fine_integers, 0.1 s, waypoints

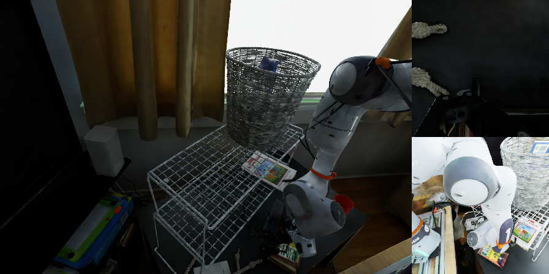R 346 39 17, 33 30 -90, 65 -76 -1, 75. Camera 26 450 871, 73 -30 -61, -34 -94 5
34613,3882,1722,-27257,-9980,-6301,7459

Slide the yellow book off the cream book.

34745,3589,1678,-27341,-10121,-6365,7520
